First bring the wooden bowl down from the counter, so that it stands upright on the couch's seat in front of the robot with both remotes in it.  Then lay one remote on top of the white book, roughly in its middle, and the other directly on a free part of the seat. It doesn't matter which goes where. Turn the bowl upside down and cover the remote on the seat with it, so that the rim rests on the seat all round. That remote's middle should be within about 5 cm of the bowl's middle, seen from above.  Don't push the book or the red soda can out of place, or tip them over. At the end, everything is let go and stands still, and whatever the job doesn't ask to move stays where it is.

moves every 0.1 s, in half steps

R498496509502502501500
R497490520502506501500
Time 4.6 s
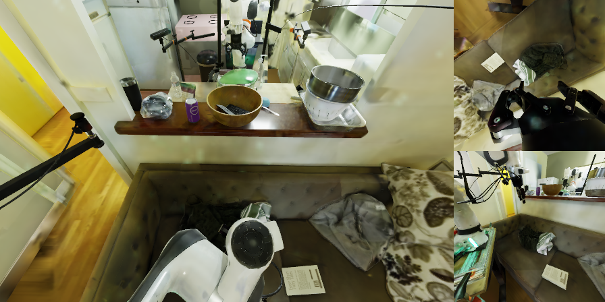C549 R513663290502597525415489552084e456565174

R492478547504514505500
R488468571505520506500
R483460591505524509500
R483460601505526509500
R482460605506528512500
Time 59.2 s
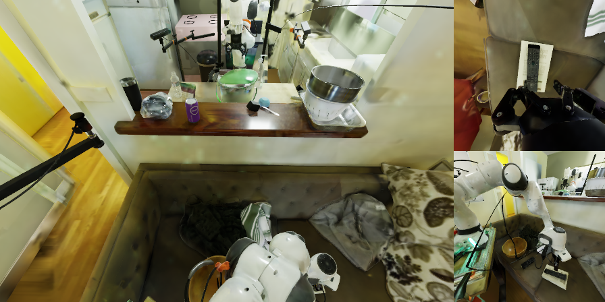C549 R606779280514599501483502599067e525630261

R458404475
R464432477
R470456477
R477474477
R482480478
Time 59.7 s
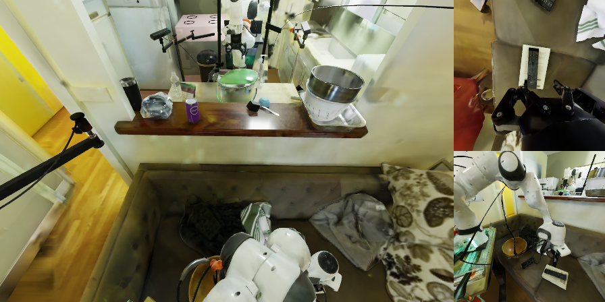C549 R603771279514599500483502599067e522621262

R485482483
R488480486
R490482490
R494484495
R496490499
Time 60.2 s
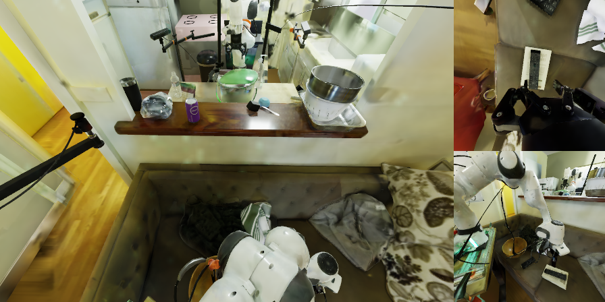C549 R601769277513599499483503599067e520619262

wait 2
R504504498
R506504499
R506504499
R504504501
R504504501
R504504501
R504504501
R504506501
R503506500e504506498
R496510495499498502500e506504495
R489516489496494505500e511502493
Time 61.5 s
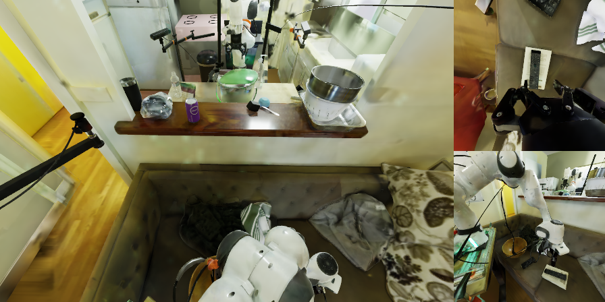C549 R600769277514599499483504599067e520618262

R476522482494488508500e515500487
R465526473491482511500e523496480
R453528466491478515500e528490474
R443528463489474517500e530486468
R433526463491472518500e534482463
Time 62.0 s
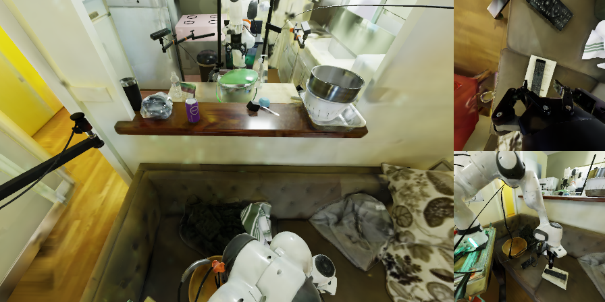C549 R594775271507600494470508595067e524619259

R423522463491468521500e535476459
R413516465493464522500e534470453
R406510471494460524500e535464449
R400502476496458522500e534460443
R395496479497456523500e534458440
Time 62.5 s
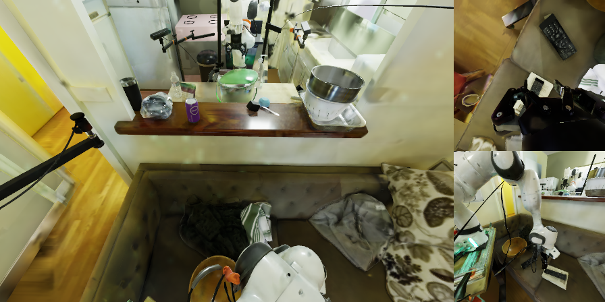C549 R578782266496599489444507583067e530618252

R391488484500454523500e532456439
R389482487503452522500e528456438
R389476493505452519500e526456437
R390470496507450518500e525456436
R392464500509450515500e522456436
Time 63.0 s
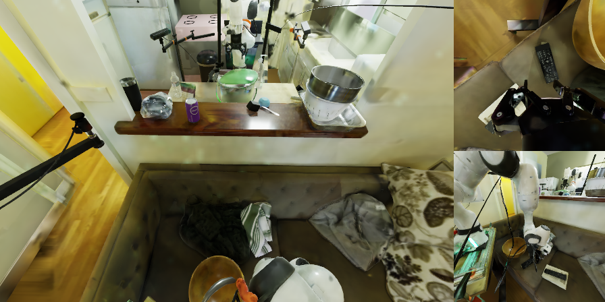C549 R559782266486598488418495558067e536614242

R396458500512452514500e519456436
R400454501513452513500e516456437
R406450501513454510500e513458437
R413448501514454508500e509458439
R420446502514458505500e507460442
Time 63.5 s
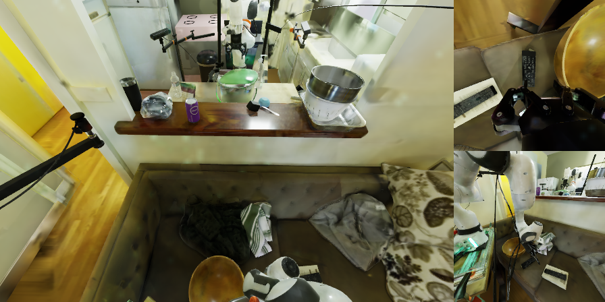C549 R540777269481598492405484525067e539609232

R429448501515460504500e503462447
R437448499514464501500e501464453
R447452497513470500500e499466456
R456456494511474499500e497468462
R466460491507480498500e494470468
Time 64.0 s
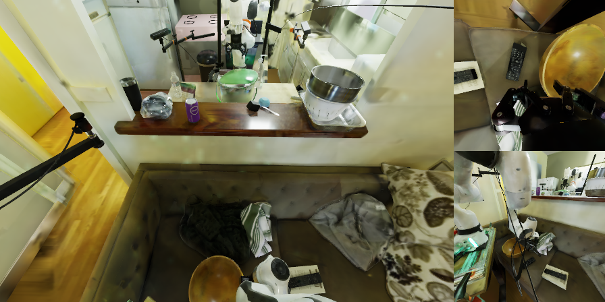C549 R528770272479598498402479499067e541606225

R477466490505486496500e494472475
R487472490502492497500e493476482
R497478488e493478487
R504482488
R507484488
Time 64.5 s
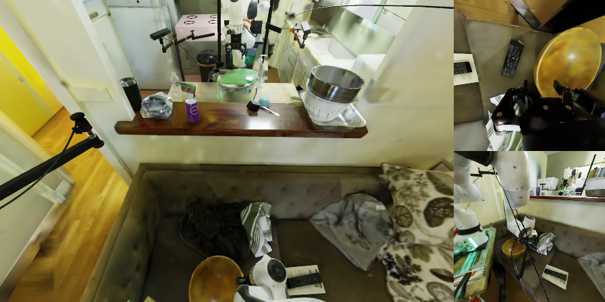C549 R525768272479598500403479492067e541605223

R508486486496502495500
R508486486496502495500
R508488486496504495500
R507490488
R505496491
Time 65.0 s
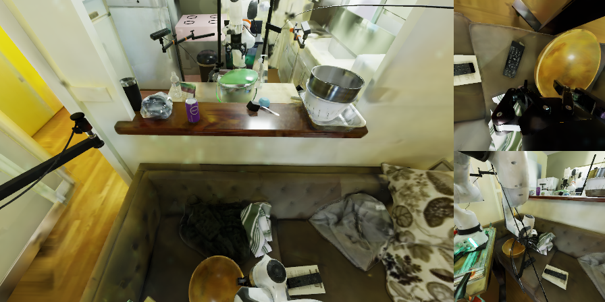C549 R525766271481598499402481493067e540603222

R503500492
R502504497
R501504498
R500504500
R500504503
R500504503
R500504503
R500504503
R500504503
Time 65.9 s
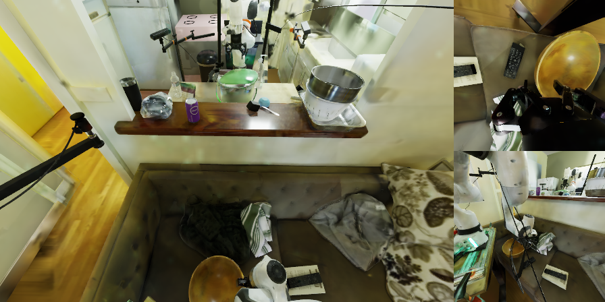C549 R525766270481598499402481493067e540602222

R502504501
R502504501
R503504502
R503504502
R502502501
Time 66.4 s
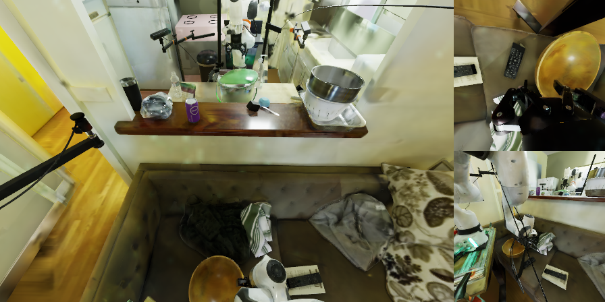C549 R526766270481598498402481493067e540603223

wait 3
R497510500
R496518502
R493538502502500501489
R490556503502500501489
R487574507503500502482
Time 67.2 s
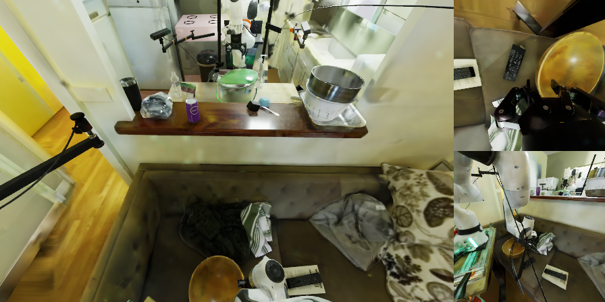C549 R526770269482598497402481494055e540605225

R484586511506500502491
R485584513506500502485
R485578513506500502493
R489560514506500502491
R492542514506502502500
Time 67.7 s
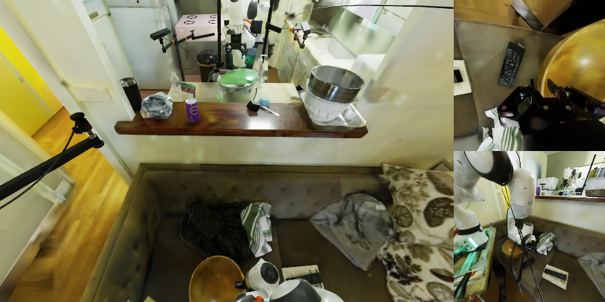C549 R523784269481598496402481493036e542618233

R496526512507502501500
R497514510507502501500
R497506508507500501465
R497500508504500501466
R497496508504500501469
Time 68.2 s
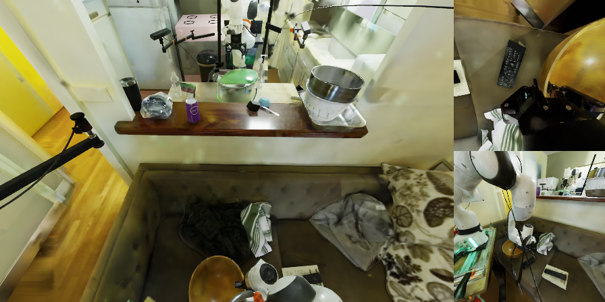C549 R523787269482598497402481493017e542621235

R495494506504500501479
R495494506504500501489
R494492505506500502489
R495492504505500504489
R495492504
R498484503
R500478503
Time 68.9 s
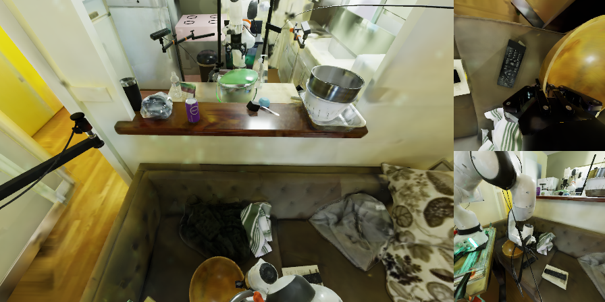C549 R523787270482598497402482493011e542621236

R514462498504506501490
R526448492502508497490e496450472
R552428482502518491490
R570412475501526486490
R577406466499532484490
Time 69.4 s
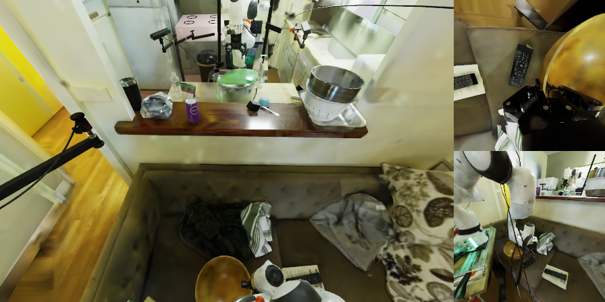C549 R533782268487599498401487502011e542616233

R575408465499534482490
R567416466501532483490
R564422469499534482490
R562424472499534482490
R556428477499530482490
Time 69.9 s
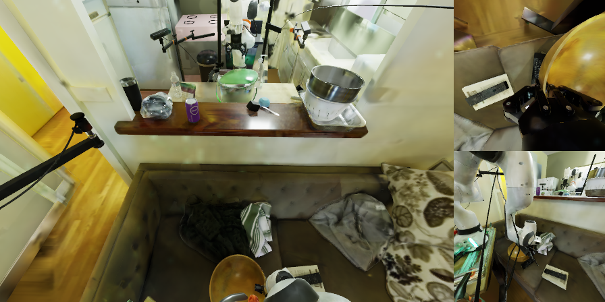C549 R549772262499600497403499524011e537605233

R560424478497532478490
R567420476494536472490
R564416479490536467490
R559412485487536465490
R553412490484534462490
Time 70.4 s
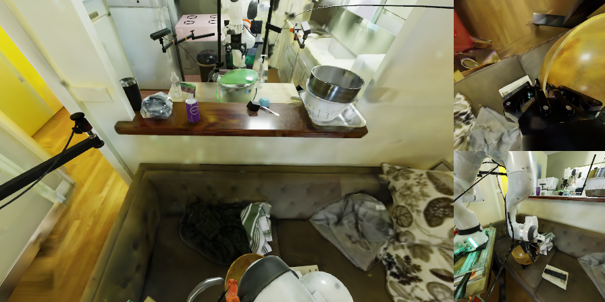C549 R564763257516598488412520543011e527598242

R547414488479532461490
R546416483478532460490
R546416480477532462490
R539418479475528460490
R532420482475526460490
